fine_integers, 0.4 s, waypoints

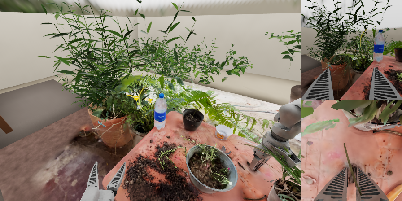R 413 -543 17, -1 0 -100, -26 97 0, 24. L 358 209 136, 99 0 -14, 0 -100 0, 119. Base. Camera 50 24 685, 84 0 -54, 0 -100 0
41254,-54271,1720,4127,-31057,51,2379,35764,20858,13597,23740,-22,20558,11902,0,0,0

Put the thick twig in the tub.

41389,-54243,1474,4079,-31096,167,1622,35767,20863,13586,23755,6,20526,11902,-1,0,6
